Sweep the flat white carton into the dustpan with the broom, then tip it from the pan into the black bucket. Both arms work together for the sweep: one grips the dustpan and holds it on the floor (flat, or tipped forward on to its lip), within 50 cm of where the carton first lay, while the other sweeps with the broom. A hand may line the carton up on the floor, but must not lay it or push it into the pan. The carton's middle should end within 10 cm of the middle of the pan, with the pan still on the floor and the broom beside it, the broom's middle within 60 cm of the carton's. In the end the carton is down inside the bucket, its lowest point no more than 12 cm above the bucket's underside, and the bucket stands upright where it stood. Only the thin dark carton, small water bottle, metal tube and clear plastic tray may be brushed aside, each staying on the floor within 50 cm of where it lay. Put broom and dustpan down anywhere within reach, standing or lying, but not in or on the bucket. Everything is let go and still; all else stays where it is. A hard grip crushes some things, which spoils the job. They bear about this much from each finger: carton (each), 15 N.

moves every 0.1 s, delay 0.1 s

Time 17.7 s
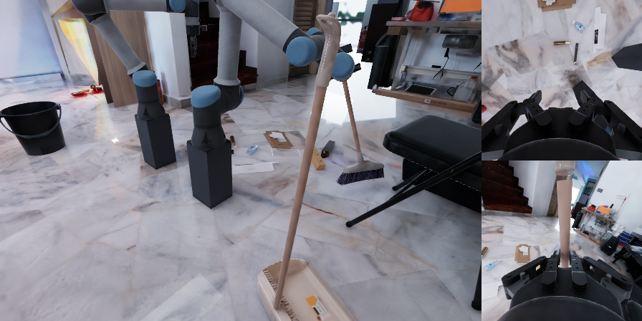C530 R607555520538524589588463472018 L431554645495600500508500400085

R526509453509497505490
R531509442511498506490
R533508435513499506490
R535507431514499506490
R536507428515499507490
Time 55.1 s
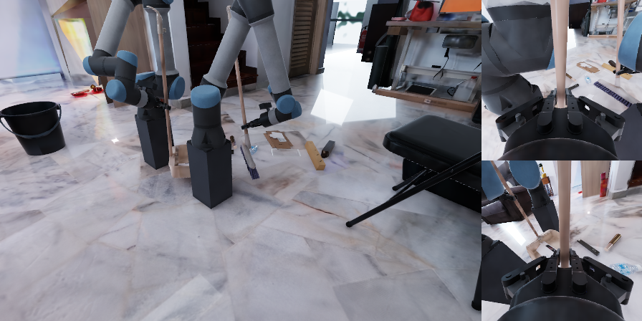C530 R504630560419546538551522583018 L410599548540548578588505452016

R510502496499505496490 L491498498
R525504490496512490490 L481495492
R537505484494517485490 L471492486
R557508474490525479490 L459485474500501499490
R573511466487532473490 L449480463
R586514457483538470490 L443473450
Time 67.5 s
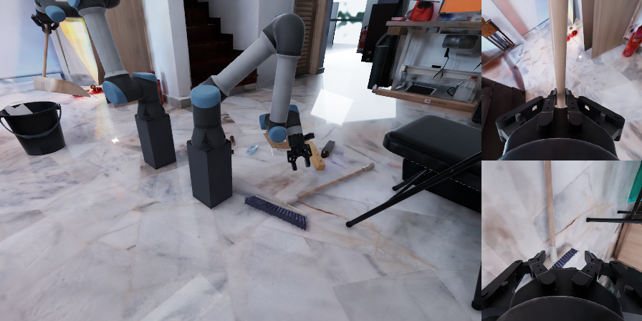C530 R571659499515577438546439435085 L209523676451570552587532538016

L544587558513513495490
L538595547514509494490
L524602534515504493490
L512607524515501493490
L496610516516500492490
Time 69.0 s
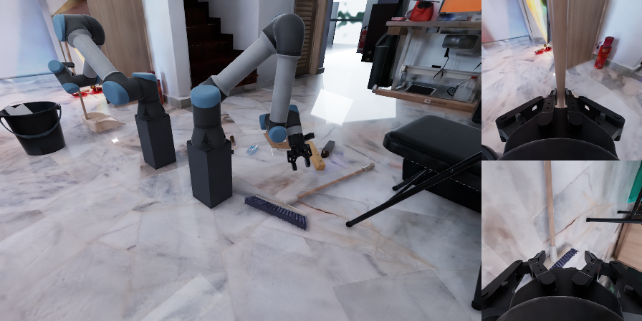C530 R571659499515577438546439435085 L209604701478550584597504522016

L498515498
L498508497
L499504497
L499501497
L499501497
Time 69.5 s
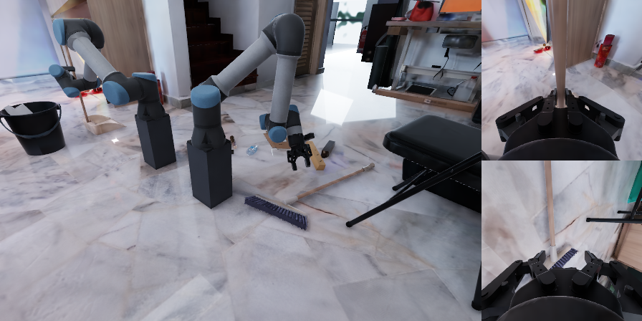C530 R571659499515577438546439435085 L209609702479550584597504522016

L499501497
L499501497
L499501497
L499501498
L500501498
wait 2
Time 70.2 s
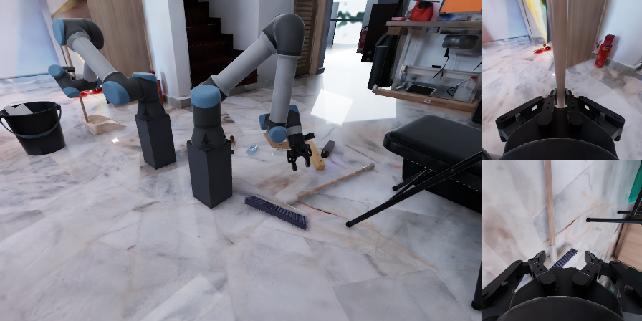C530 R571659499515577438546439435085 L208609701479550584597504522016

hold
hold
L501501500500500500540
L500501500500500500540
L501500499500500500540
L501500498500500500540
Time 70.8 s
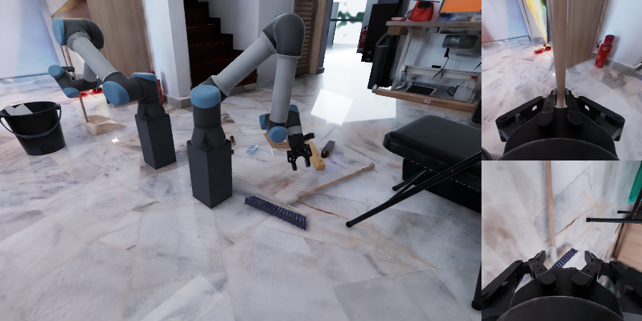C530 R571659499515577438546439435085 L209609701479549584597504522021

L502495492500500500540
L504491486500501500540
L506483476500501500530
L508476467501501501529
L510470460501500501519
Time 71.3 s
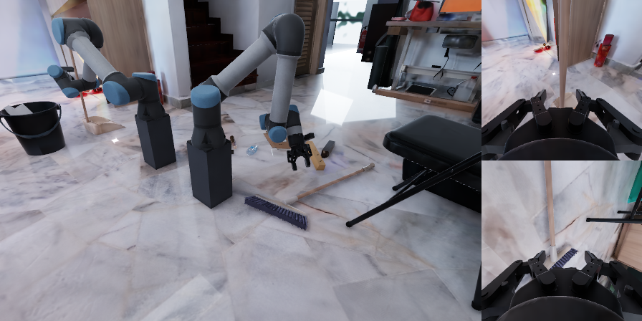C530 R571659499515577438546439435085 L210608696479550584598504522079

L511467455501500501506
L511469459
L509472464
L507479475
L504484484
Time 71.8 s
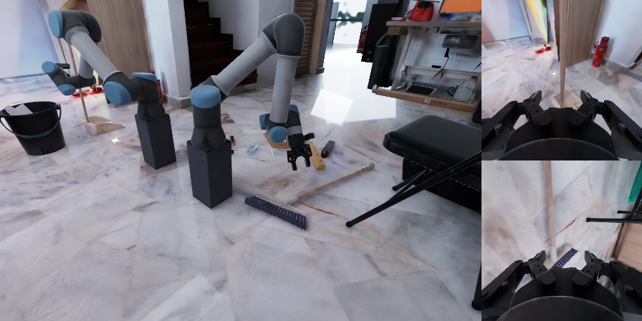C530 R571659499515577438546439435085 L212601685479550584597504522085

L503488491
L501491496
L501492498
L500493500
L500493500
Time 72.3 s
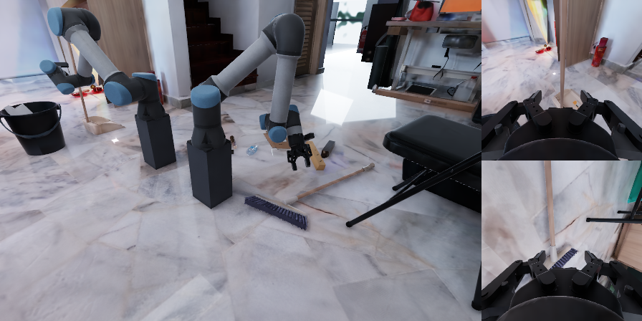C530 R571659499515577438546439435085 L213599682479550584597504522085

L500494501
L500496501
L500498501
L500499500
hold
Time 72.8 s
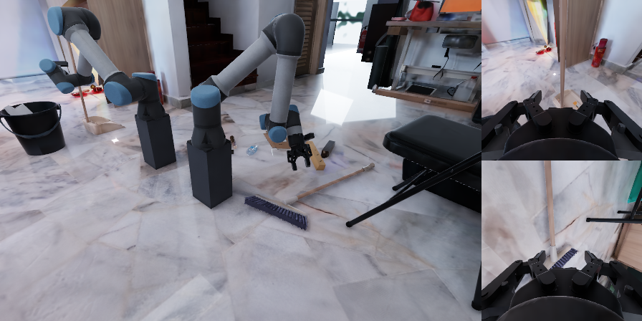C530 R571659499515577438546439435085 L213598682479549584597504522085

hold
hold
hold
hold
hold
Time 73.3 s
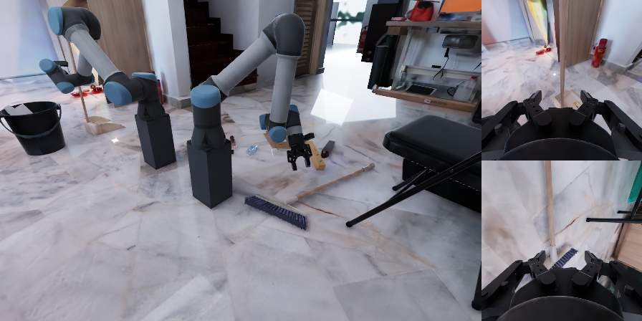C530 R571659499515577438546439435085 L213598682479549585597504522085

hold
hold
hold
hold
hold
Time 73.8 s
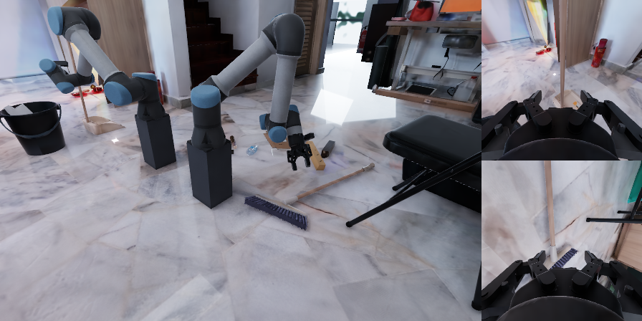C530 R571659499515577438546439435085 L213598682479549585597504522085

hold
hold
hold
hold
hold
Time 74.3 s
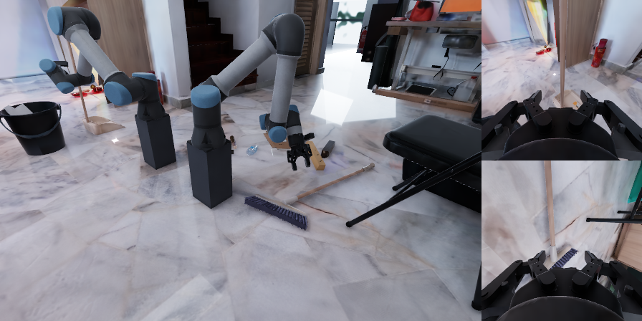C530 R571659499515577438546439435085 L213598682479549585597504522085

done
